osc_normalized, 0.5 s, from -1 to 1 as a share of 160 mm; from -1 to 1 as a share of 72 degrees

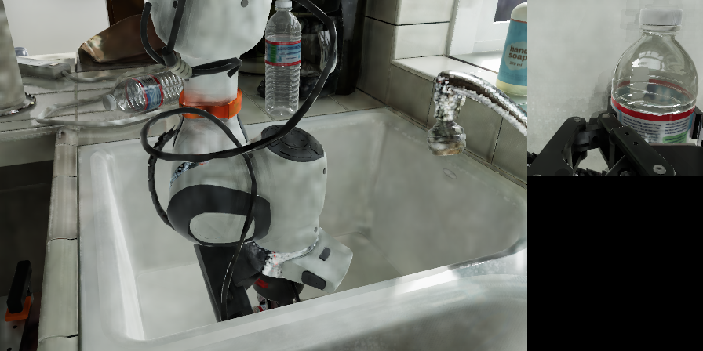R 405 195 -234, 0 18 -98, -3 98 18, 60. Camera 251 -317 309, 23 86 -46, 96 -26 0

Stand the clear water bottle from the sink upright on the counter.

[-0.001, 0.017, 0.322, -0.002, 0.004, -0.002, 0.54]
